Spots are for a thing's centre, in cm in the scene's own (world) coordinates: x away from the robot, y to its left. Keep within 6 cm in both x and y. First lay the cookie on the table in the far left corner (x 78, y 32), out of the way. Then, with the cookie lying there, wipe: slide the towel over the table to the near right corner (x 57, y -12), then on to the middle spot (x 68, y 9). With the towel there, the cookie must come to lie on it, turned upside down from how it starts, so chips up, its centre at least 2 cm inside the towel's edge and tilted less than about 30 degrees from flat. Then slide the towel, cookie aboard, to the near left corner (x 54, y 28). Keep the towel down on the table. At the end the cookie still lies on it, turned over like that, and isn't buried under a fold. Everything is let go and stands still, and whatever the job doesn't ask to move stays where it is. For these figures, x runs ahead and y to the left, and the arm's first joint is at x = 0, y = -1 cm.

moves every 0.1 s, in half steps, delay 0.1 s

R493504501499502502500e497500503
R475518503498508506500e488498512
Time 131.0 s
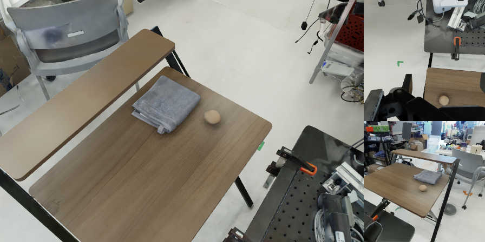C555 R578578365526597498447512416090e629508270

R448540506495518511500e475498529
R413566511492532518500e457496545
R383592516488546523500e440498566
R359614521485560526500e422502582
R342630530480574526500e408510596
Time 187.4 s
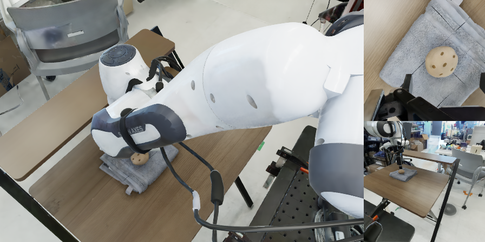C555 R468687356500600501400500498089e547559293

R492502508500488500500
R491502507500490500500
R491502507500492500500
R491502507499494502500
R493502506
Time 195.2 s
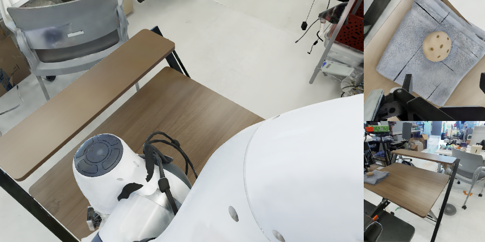C555 R468680300498600501400498491089e554541266

R530494491
R525492491
R519488491
R514486493
R508488497
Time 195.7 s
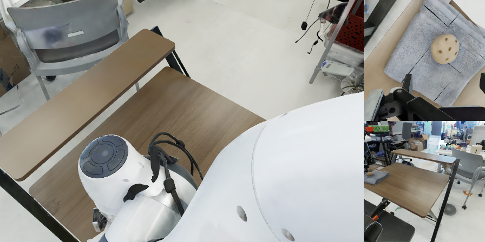C555 R471680299500600501400500491089e555539266

R503492499
hold
R497504501
R497506501
R497506503
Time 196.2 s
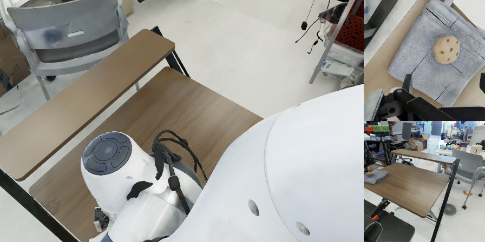C555 R473678298499600500400499492089e557538266

R495506502
R495506502
R495506502
R495506502
R495506502
R495504502
R495504502
R495502502
R493502501
R495502502
hold
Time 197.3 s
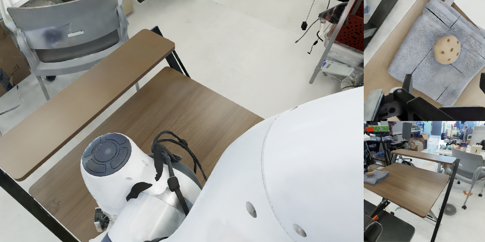C555 R472679299500600501400500492089e557538266

hold
hold
hold
hold
hold
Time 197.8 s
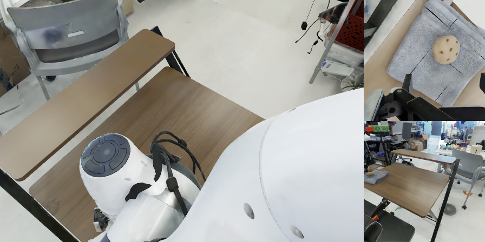C555 R472679299500600501400500491089e556538266

hold
hold
hold
hold
hold
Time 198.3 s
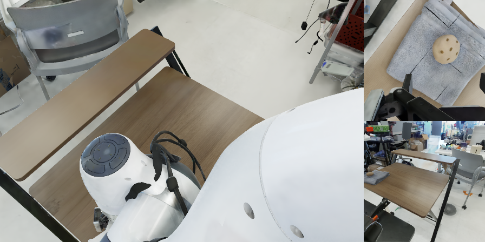C555 R472679299499600501400500491089e556538266

hold
hold
hold
hold
hold
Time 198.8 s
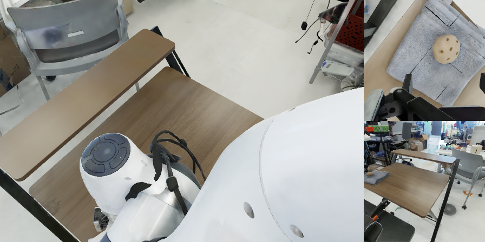C555 R472679299499600501400500492089e556538266

done
